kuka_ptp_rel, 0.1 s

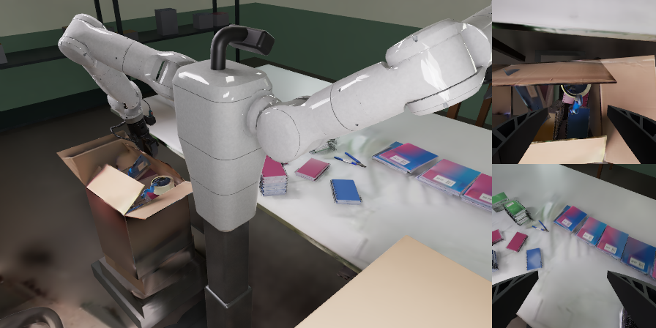R joints 88 -37 -85 -86 88 47 50, 459 -369 449, 50 31 -81, 52 -85 0, 89. L joints 31 41 24 -105 -71 20 -21, 52 578 51, 23 3 -97, 10 -99 -1, 90. Camera -534 -645 779, 58 63 -52, 74 -68 0

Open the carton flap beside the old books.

R: GRIP(89.8)
L: PTP_REL {A1 0.01, A2 -0.67, A3 0.58, A4 0.34, A5 -0.54, A6 -0.41, A7 0.33}
